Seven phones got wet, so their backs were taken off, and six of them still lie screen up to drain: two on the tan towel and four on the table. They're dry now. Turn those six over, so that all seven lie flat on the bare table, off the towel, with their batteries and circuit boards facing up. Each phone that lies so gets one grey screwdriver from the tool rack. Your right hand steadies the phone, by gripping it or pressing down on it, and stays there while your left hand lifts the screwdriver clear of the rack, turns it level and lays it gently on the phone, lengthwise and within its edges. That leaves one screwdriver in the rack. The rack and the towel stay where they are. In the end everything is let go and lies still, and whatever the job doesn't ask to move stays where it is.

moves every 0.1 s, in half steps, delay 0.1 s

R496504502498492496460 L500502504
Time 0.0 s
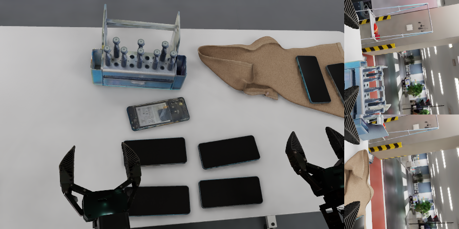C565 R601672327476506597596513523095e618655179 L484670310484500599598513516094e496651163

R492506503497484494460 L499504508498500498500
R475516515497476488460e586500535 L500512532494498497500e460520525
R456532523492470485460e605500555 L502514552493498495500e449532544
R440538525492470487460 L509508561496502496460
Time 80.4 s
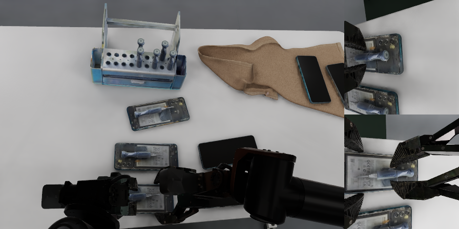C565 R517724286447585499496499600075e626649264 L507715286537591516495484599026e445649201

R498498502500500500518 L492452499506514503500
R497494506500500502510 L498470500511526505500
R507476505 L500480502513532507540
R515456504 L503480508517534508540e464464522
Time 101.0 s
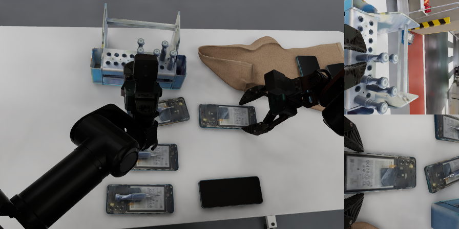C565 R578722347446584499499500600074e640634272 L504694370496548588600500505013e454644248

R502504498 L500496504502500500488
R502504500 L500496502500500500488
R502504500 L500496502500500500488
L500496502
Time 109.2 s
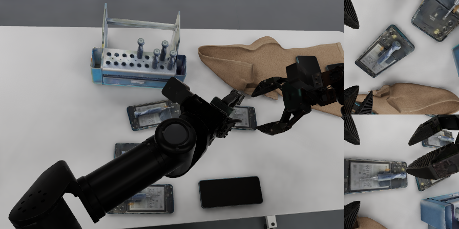C565 R581711345434575496500505600094e646632269 L568707338548580535552442562094e472647258

R499470492494504517500 L505504469518532514500
R501470492496504517500 L504502467517534512500
R499468488496502517500 L506504463517534512500
R495466489494502517500 L502506466517534512500
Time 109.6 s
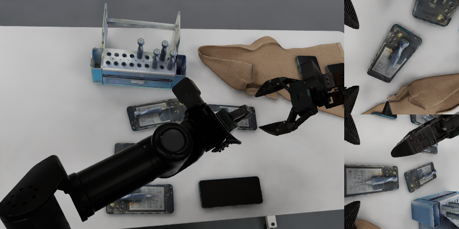C565 R580705342426567495501509600094e649633267 L568708331548581533570441540094e468644259

R495466489494502517500 L506506461515536512500
R495468489496502517500 L502506464516534514500
R494468487496502517500 L504504463515534512500e492492503
R494468485494502517500 L506506461515536512500e494494503
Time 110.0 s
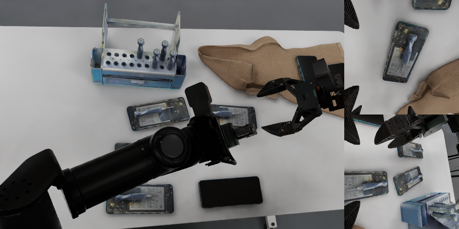C565 R578699339419558493501513599094e651633265 L569709323549582530583446514094e465641261

R494468487494502517500 L504506461513534513500
R494470487496504517500 L504504461513536513500
R494472487496504517500 L502502464515536510500
R494472487494502517500 L500502466515536510500
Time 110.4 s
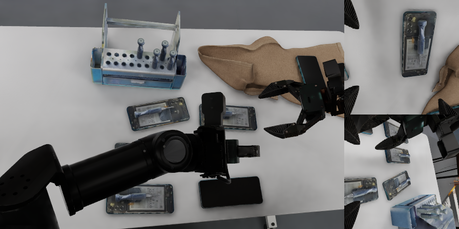C565 R577694336412547493501518598094e652634262 L570711315549583526587453486094e464638262

R494472487494502517500 L502504462513536511500
R495474489496502517500 L502502466513536511500
R495474489496502517500 L502502466513536511500
R495476491494504517500 L502502468513536511500
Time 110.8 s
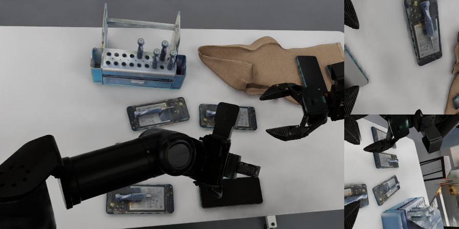C565 R575689334407536492500522598094e653635260 L570712307548585521584463460094e464635265

R495476489494504517500 L504502465513538511500
R497478488494502515500 L503502470513538511500e509490511
R497478490496502515500 L503500472513536509500e509492511
R497480492496502517500e494518487 L505498473513536507500
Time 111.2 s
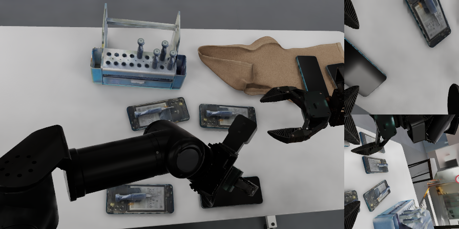C565 R574685331404526493499526597094e653637258 L570713301547587516572473436094e465631268

R497482490494502517500e492520487 L503500473513538509500
R495484494494504517500 L504502477513538509500
R498484496494504517500 L504502479511538507500
R498488496494504517500 L502504482511538507500
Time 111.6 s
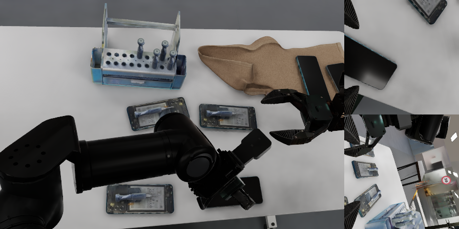C565 R574682329401514493498530595094e652640256 L571714295546588511552483416094e468628272

R498488498494504515500 L502504486513536507500
R500492498497502508500 L503502492509522505500
R500492500497502510500 L503504492509524505500
R500490500496502515500 L503506492511534505500
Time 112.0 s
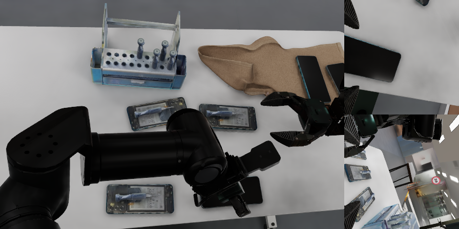C565 R573680329400506494496533594094e651642255 L571715293545589508534491406094e470624275

R498496500494504517500 L505508491511538505500e517486512
R500496502494504517500 L504510496513538507500e517486512
R500498502495502509500 L504506496506522503500
R500496504 L502500498502506502500
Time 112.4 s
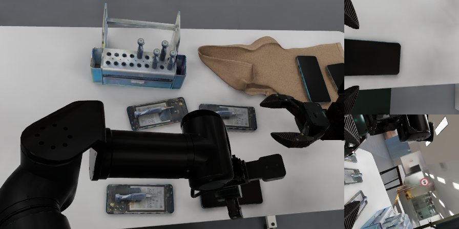C565 R573680328400496496494537593094e648645254 L572717292543590504511499401094e473622277

R502494504
R500494502
R502494504
R502494504
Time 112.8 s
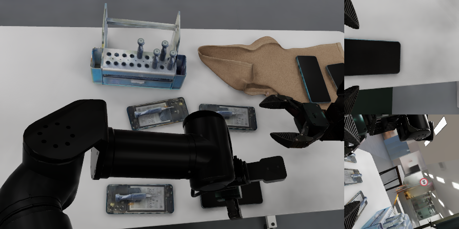C565 R573680328400496496495537593094e648645254 L572717292543590504512499401094e473621277

R502496502
hold
hold
hold
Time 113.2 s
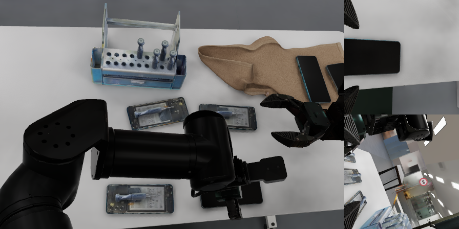C565 R573679329400496496495537593094e648645254 L572717292543590504512499401094e474622277

hold
L506510501
L512518501
L512522501500500498500
L508522497
L504518500
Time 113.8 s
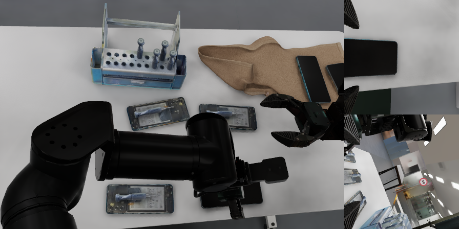C565 R573679329400496496495537593094e648645254 L574719293543590505511500401094e476623277

L504516498
L502516498
L500518496
L500518498
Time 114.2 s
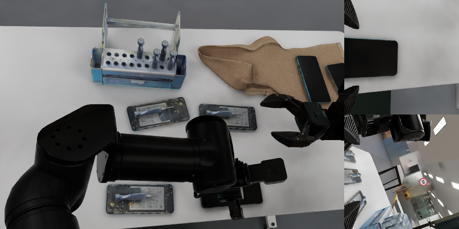C565 R573679329400496496495537593094e648645254 L575722293544590505511500401094e477624277

L500512498500500500461
L500506498500500500461e497514492
L500504498500500500465e497512492
L502502496498500498479
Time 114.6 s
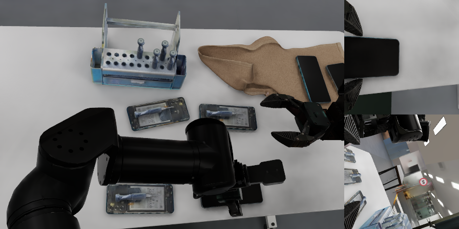C565 R573679329400496496495537593094e648645254 L575723293543590505511500401074e477626276

L500502498498500500482
L498502498498500500482
L498502498500500500482
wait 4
L500476500
L500450500
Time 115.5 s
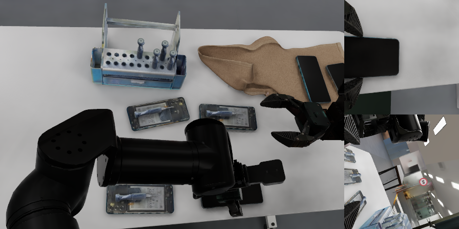C565 R573679329400496496495537593094e648645254 L574723292543590504511499401074e475626275

R500500500498500504500 L503442508500498486490
R500500500497502506500 L502448514501494472490
R498498498497502508500 L481454512498492466490
R497496494495500511500 L479448510498492464490
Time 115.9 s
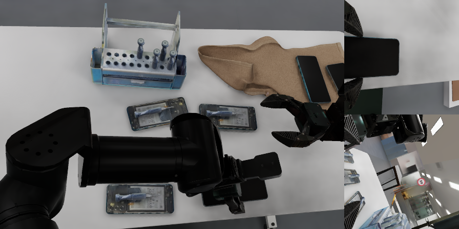C565 R573679329400492497494538592094e647645254 L573712293557582505514496401074e464624272

R495494492495500511500 L472442519498490464490
R495494492495502511500 L472440521498490464490e419506437
R495492492495502511500 L469440528498490464490e431506437
R493490491495500513500 L471438529498490464490
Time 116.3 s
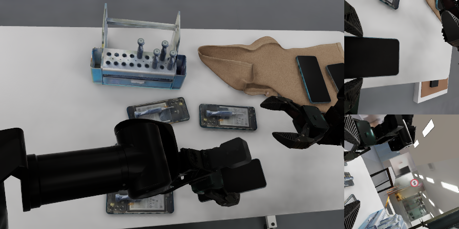C565 R573677328401485499493540591094e646647253 L568700297576564508519490402074e448624261

R495492492497500508500 L482462522500494480490
R495494492497500508500 L485464526500494480490
R495490492495502511500 L485444532498492468490
R495494494497502506500 L479464530498492480490
